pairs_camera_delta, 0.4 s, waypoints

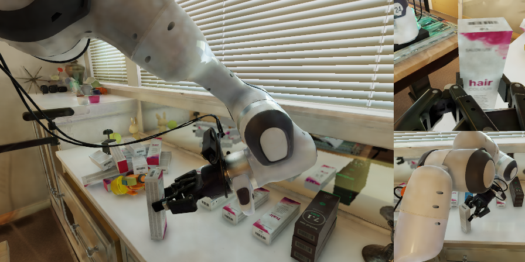R -85 159 501, -92 36 14, 4 -27 96, 45. Camera 388, -2 -96 -28

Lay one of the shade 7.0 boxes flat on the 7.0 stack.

position x=-1 y=-15 z=-2 rotation rx=+0.6 ry=+0.6 rz=-0.3 grip=-40
